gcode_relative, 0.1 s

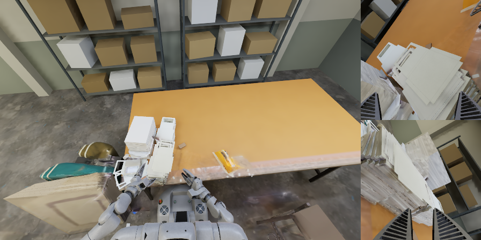R 409 -35 188, 79 58 -18, 39 -27 88, 33. L 393 208 261, 77 -30 -56, -63 -51 -59, 119. Camera -42 -29 1333, 64 0 -77, -3 -100 -3

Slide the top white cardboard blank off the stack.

T1 G91 G1 X1.8 Y9.5 Z-3.9 A-1.4 B-1.0 C1.9 S33.6
T2 G91 G1 X1.8 Y-2.4 Z0.9 A1.0 B0.2 C-1.4 S119.2
